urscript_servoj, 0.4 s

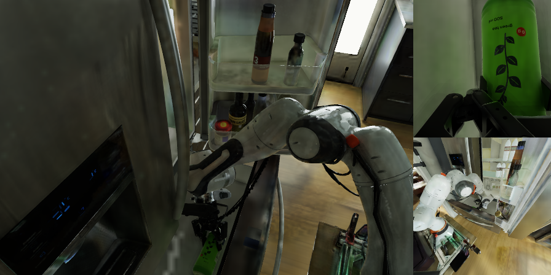R joints -37 47 23 -107 9 118 74, 475 -32 74, -40 53 -75, 89 2 -46, 57. Camera 272 430 1066, 32 -66 -68, -90 -44 0
servoj([-0.6420, 0.8269, 0.3985, -1.8716, 0.1487, 2.0660, 1.2898])
rq_move(89)

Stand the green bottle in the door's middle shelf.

servoj([-0.6533, 0.6347, 0.3540, -1.9559, 0.1184, 2.0863, 1.3381])
rq_move(205)
